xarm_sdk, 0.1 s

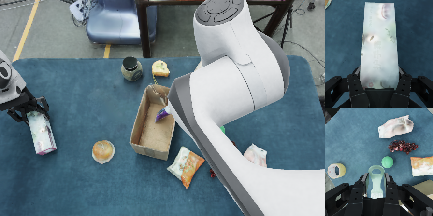R 514 -191 328, 3 -31 -95, -77 59 -22, 28. L 524 492 48, -44 -22 -87, -45 89 0, 55. Camera 248 -17 867, 39 2 -92, 3 -100 0
right.set_servo_cartesian([513.7, -191.1, 327.5, -166.7, -12.9, -130.4])
right.set_gripper_position(283)
left.set_servo_cartesian([524.4, 492.2, 48.0, 179.9, -29.4, -153.2])
left.set_gripper_position(545)

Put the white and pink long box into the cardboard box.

right.set_servo_cartesian([504.3, -175.9, 333.8, -167.7, -16.2, -126.2])
right.set_gripper_position(4)
left.set_servo_cartesian([527.1, 493.0, 68.6, 179.9, -24.5, -153.2])
left.set_gripper_position(544)
